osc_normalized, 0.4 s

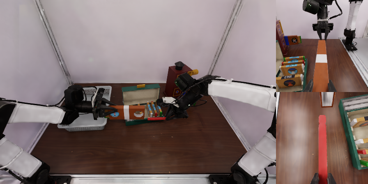R 245 -138 152, -5 57 -82, 100 1 -5, 12. L 252 117 209, 0 -100 -8, -100 0 1, 21. Camera -176 10 659, 77 0 -63, 0 -100 0

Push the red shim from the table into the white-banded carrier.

[0.005, 0.003, 0.001, 0.000, 0.003, -0.001, 1.00, 0.000, 0.000, 0.000, 0.000, 0.000, 0.000, 1.00]
